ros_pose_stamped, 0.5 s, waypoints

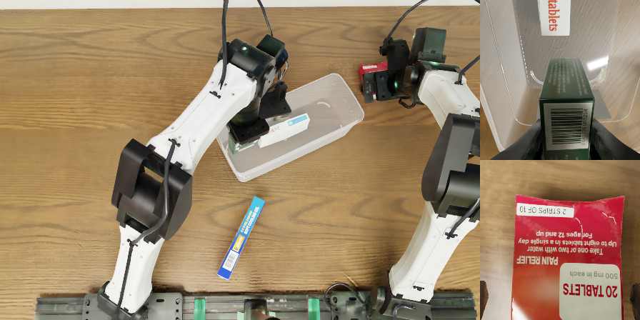R 510 -312 39, 45 11 -89, 19 -98 -2, 92. L 347 28 120, -6 3 -100, -90 -43 4, 26. Camera 25 34 900, 32 0 -95, -1 -100 0
right_pose: {position: {x: 0.5104, y: -0.3122, z: 0.0390}, orientation: {x: -0.967, y: -0.092, z: -0.237, w: 0.032}}
right_gripper: {position: 0.0921}
left_pose: {position: {x: 0.3467, y: 0.0280, z: 0.1203}, orientation: {x: 0.844, y: -0.536, z: -0.031, w: 0.005}}
left_gripper: {position: 0.0255}

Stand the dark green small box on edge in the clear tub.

right_pose: {position: {x: 0.5276, y: -0.3115, z: 0.0172}, orientation: {x: -0.966, y: -0.085, z: -0.242, w: 0.027}}
right_gripper: {position: 0.0923}
left_pose: {position: {x: 0.3464, y: 0.0325, z: 0.0829}, orientation: {x: 0.844, y: -0.536, z: -0.010, w: 0.002}}
left_gripper: {position: 0.0226}
